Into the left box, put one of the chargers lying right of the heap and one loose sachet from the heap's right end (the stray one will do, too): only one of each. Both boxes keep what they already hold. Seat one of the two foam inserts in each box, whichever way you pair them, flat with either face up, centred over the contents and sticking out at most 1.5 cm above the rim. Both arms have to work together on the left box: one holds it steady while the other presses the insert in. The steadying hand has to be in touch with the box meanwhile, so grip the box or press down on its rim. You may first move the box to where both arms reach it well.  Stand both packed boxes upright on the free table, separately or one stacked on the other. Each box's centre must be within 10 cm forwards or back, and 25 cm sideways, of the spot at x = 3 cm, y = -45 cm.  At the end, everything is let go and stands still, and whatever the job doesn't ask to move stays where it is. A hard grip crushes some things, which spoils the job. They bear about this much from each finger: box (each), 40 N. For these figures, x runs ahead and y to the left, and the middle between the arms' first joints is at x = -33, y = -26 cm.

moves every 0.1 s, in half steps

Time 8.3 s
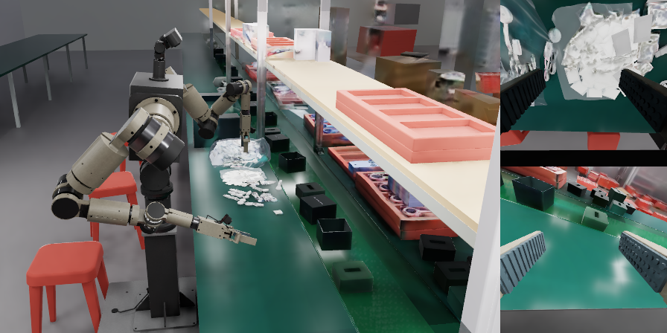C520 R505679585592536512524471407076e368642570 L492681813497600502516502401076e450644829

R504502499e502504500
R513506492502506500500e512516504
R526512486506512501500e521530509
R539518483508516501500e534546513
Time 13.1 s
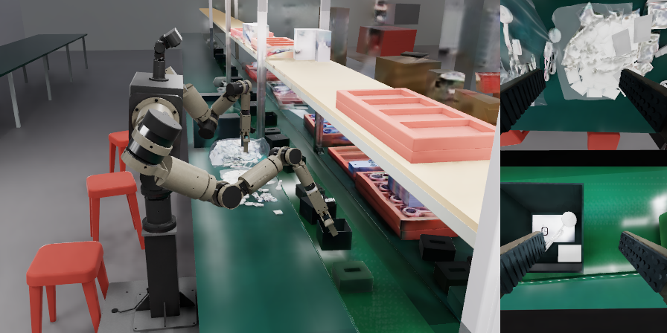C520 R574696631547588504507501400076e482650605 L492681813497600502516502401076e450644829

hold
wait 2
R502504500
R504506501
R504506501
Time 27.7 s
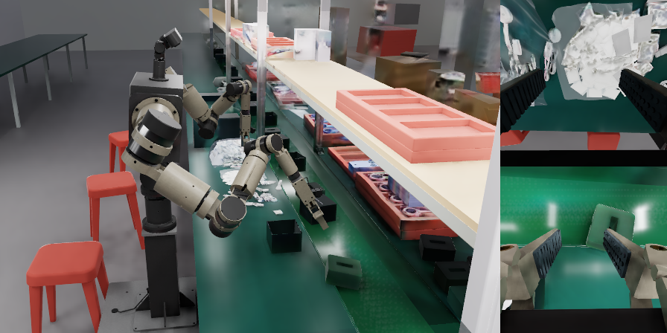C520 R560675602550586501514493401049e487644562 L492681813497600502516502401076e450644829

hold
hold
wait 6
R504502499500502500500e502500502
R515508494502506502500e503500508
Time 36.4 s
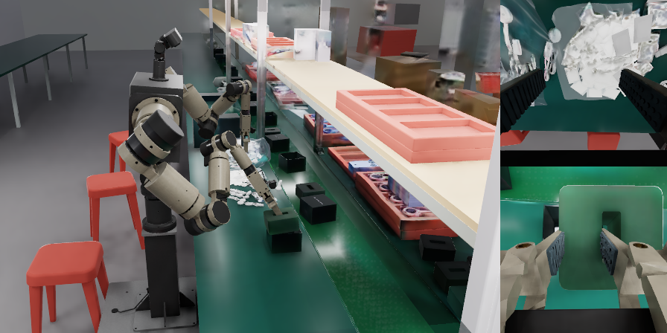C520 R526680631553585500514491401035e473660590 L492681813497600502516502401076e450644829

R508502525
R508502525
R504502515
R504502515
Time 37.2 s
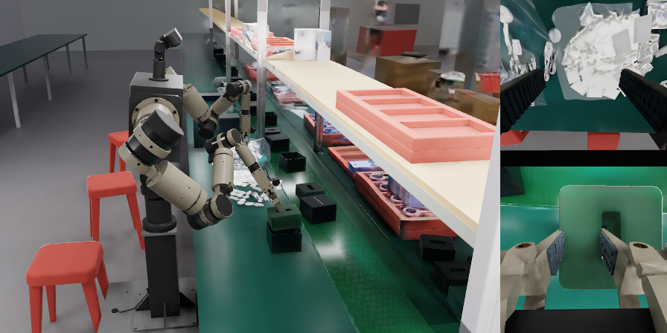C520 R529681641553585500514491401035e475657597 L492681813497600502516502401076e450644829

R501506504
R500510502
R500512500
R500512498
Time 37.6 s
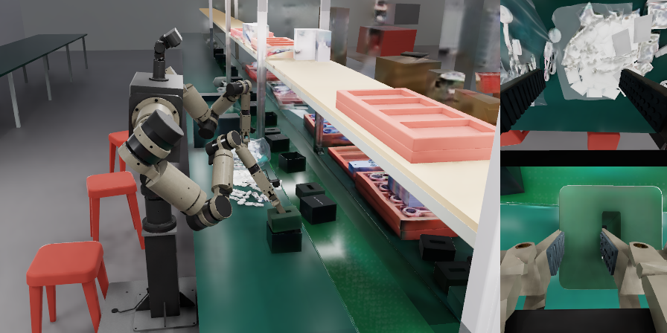C520 R529683641553585500514491401035e474658596 L492681813497600502516502401076e450644829

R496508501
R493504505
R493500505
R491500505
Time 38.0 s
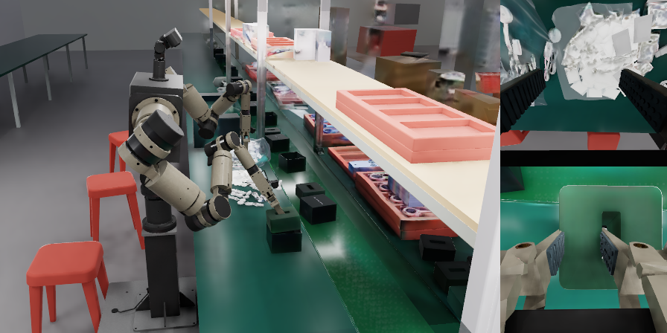C520 R528684642553585500514491401035e473659596 L492681813497600502516502401076e450644829

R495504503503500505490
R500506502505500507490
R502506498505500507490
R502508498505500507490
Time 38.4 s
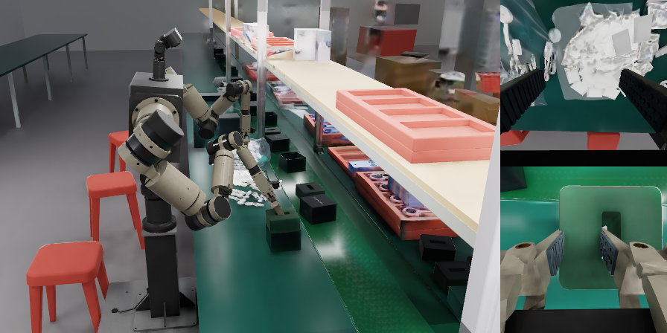C520 R528685642549587503514496401035e473659596 L492681813497600502516502401076e450644829

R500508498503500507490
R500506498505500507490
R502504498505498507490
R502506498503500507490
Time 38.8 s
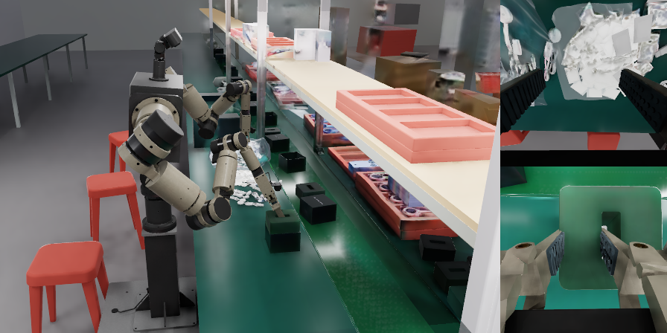C520 R528686642544590506515500401035e474659595 L492681813497600502516502401076e450644829

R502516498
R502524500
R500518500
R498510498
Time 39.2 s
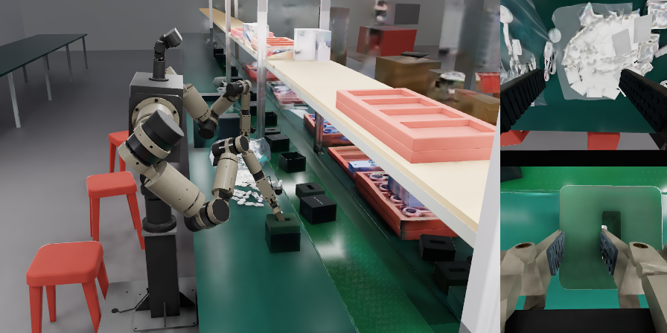C520 R528690642543590506515500401035e473660594 L492681813497600502516502401076e450644829

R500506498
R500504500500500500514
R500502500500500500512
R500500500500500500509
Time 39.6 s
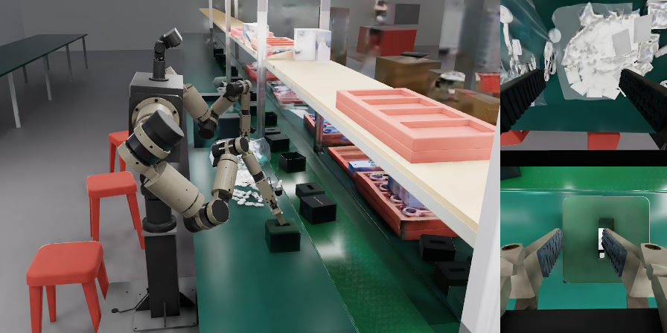C520 R528691642543590506515500401044e472660593 L492681813497600502516502401076e450644829

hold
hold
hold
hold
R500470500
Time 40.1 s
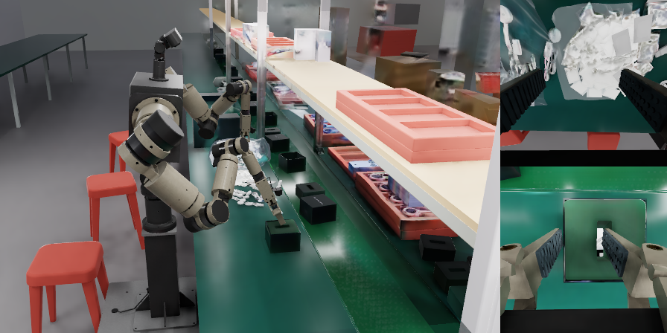C520 R528689642543590506514500401045e473659594 L492681813497600502516502401076e450644829

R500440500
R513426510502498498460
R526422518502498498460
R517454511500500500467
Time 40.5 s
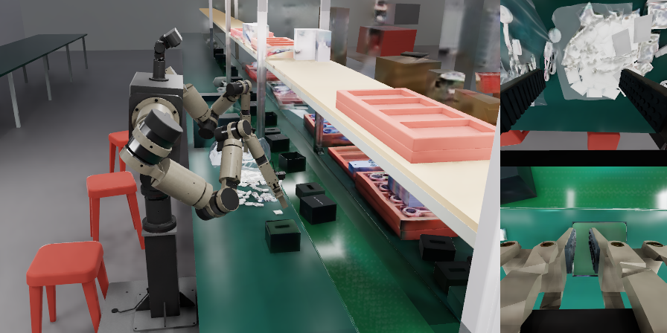C520 R531675643543590507515501401007e480653600 L492681813497600502516502401076e450644829

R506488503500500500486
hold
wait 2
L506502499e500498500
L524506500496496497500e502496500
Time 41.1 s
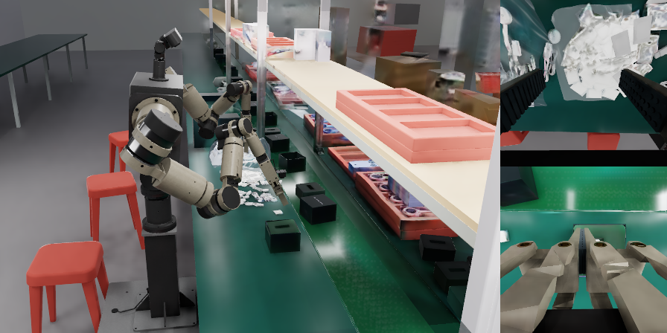C520 R531674644543590507515501401000e481652600 L494682812498600501516502401076e451643829

L548512503495492493500e504494503
L567518510496488489500e505490505
L584524518496486485500e507486505
L598526533498486484500e509484505
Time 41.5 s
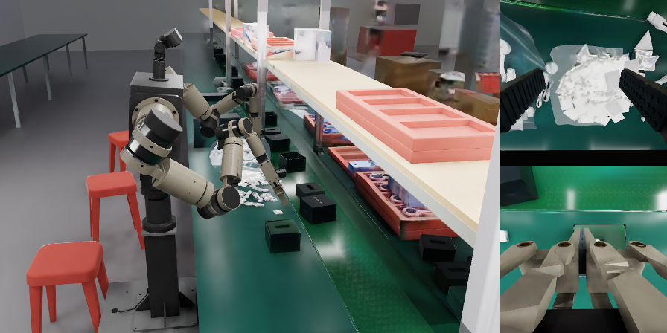C520 R531674643543590507515501401000e481652600 L510686815507600498525496403076e452641830

L604528551501486482500e511480506
L601526567503486480500e509482507
L596524579507486479500e509480505
L586522587511490479500e509480505
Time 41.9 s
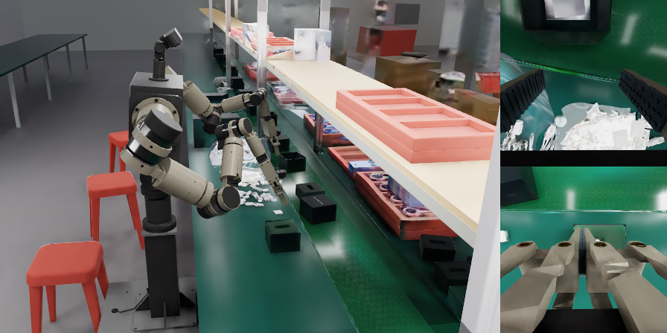C520 R531674643543590507515501401000e481652600 L533692831524597503534495406076e454637832

L574518592512492484500e509480505
L560514588512494486500e510482503
L544510575512496488500e506486503
L530506559509496491500e504490503
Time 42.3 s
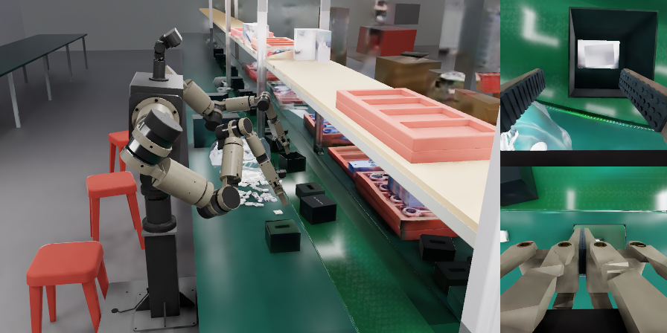C520 R531674643543590507515501401000e481652600 L545695849534593513538499407076e456634833

L515504535507498497500e504492501
L504500513e502496500
L502500502
hold
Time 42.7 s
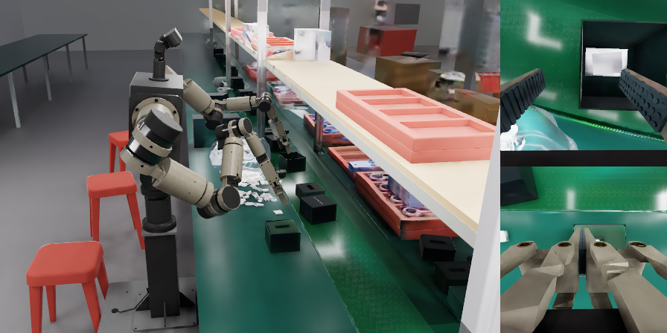C520 R531674643543590507515501401000e481652600 L546696852534593515538501408076e456633833

hold
hold
L502502500500502500500
L502506500
L502508502500504500500
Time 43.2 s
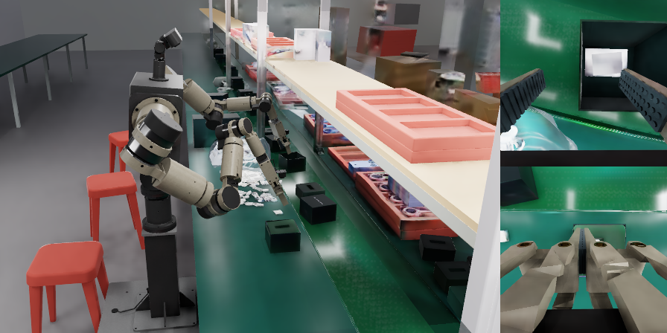C520 R531674643543590507515501401000e481652600 L547696852534593515537501407076e456633832

L502510502
L500508502500502500500
L500506500
L502506502500504500500
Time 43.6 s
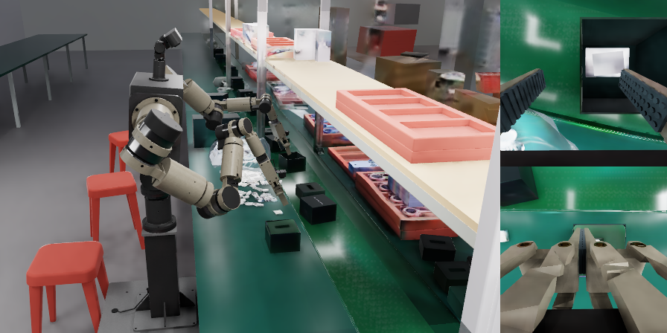C520 R531674643543590507515501401000e481652600 L547698852535593514535501406076e456633833

L502506502500502500460
L502506500500500500460
L502506500500500500463
L502504500500500500482
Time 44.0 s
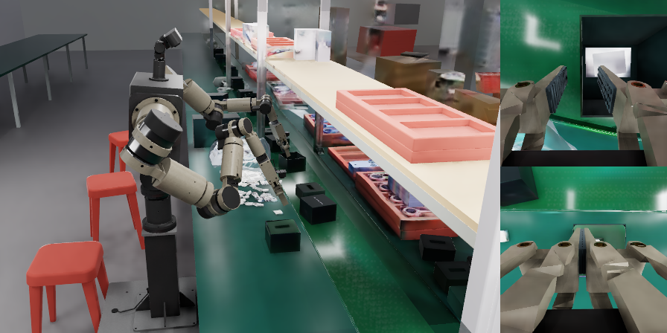C520 R531674643543590507515501401000e481652600 L547699852535593514535501406033e456633832

L502504500500500500495
L502504500
L502504500
L502506500
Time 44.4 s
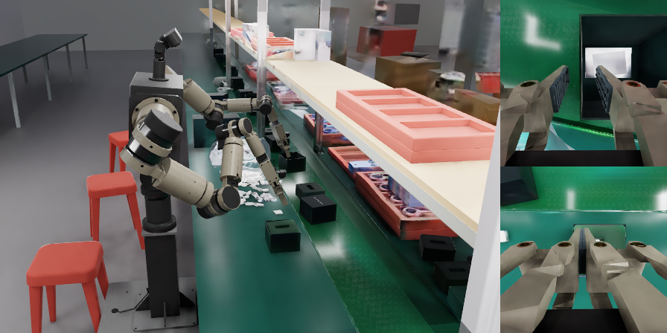C520 R531674643543590507515501401000e481652600 L548700852535593514535501406031e457633832

L502506502
L502504502
L502504500
hold
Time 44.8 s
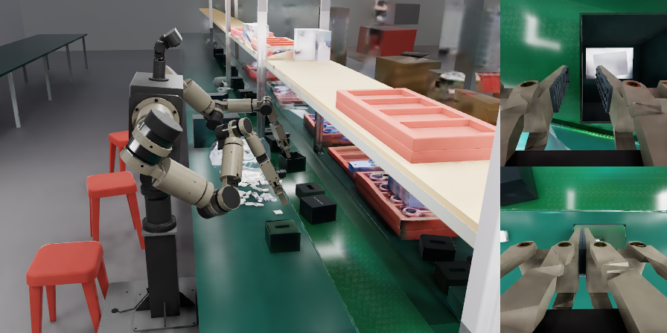C520 R531674643543590507515501401000e481652600 L548701852535593514535501406031e457633832

hold
hold
hold
L500500500500502500470
L500500500500500500470
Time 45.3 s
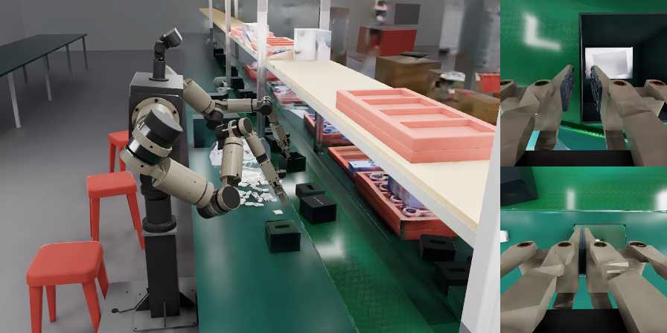C520 R531674643543590507515501401000e481652600 L548701852535593514535501406010e457633832

L500500500500500500482
hold
hold
hold
L500468500
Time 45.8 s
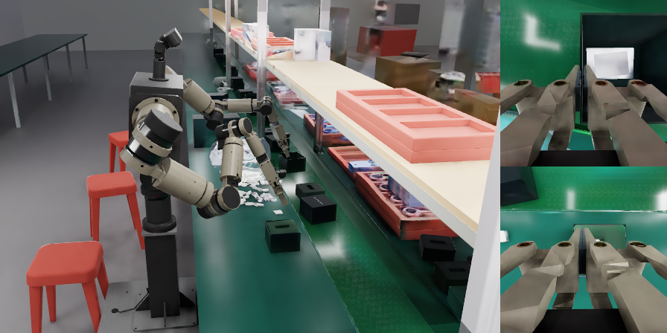C520 R531674643543590507515501401000e481652600 L548699852535593514534501406001e457633832

L500436500
L479428477
L457434451
L450438444
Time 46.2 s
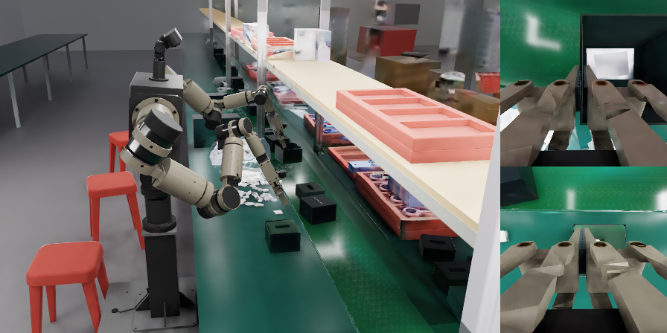C520 R531674643543590507515501401000e481652600 L541684845535593514534501406001e454633835

L451440446
L452438444
L453438445
L452436442
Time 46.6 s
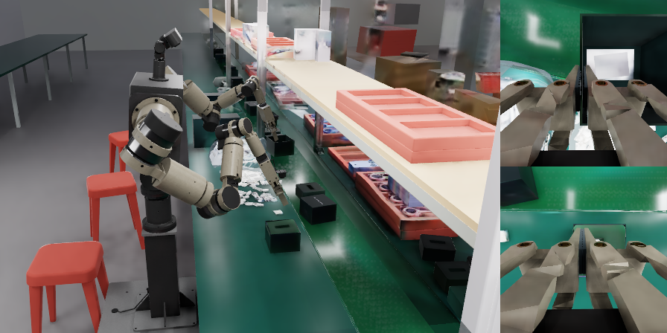C520 R531674643543590507515501401000e481652600 L530671833534593514535501406001e453635834

L452436442
L453438445
L452436442
L475462466
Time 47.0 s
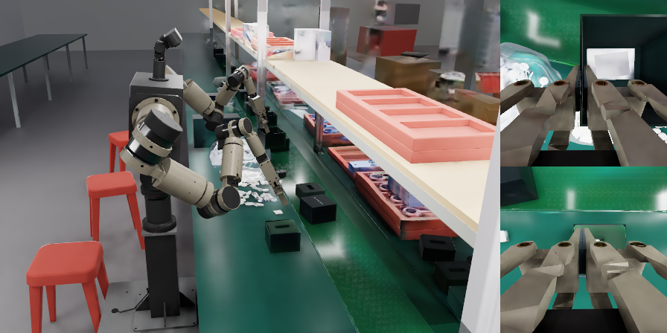C520 R531674643543590507515501401000e481652600 L520658822535593514534501406001e457634830

L497490492
hold
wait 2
L503512478500506502499e503506490
L511538423499522508500e514520462
